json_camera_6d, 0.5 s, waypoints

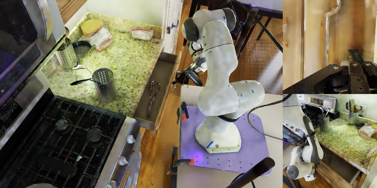R 229 -79 1498, -71 47 53, -70 -59 -41, 0. Camera 1079, 0 -60 -80
{"arm": {"position": [0.229, -0.079, 1.498], "rotation": [-0.119, 0.660, -0.742, -0.696, -0.588, -0.412], "gripper": 0.000}}

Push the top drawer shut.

{"arm": {"position": [0.108, -0.111, 1.534], "rotation": [-0.089, 0.702, -0.706, -0.500, -0.645, -0.578], "gripper": 0.000}}
